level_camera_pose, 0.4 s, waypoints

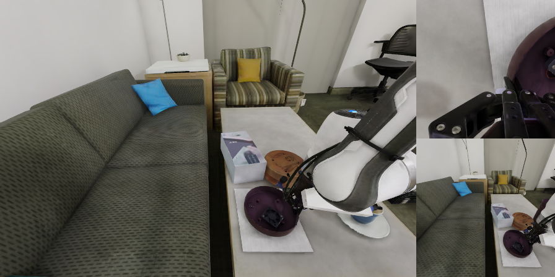R 269 498 316, -7 100 1, -98 -7 18, 4. Camera 547, -2 55 83, 100 3 0
R567625329493600501402493518004

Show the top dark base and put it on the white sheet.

R567628329493600501402493518000
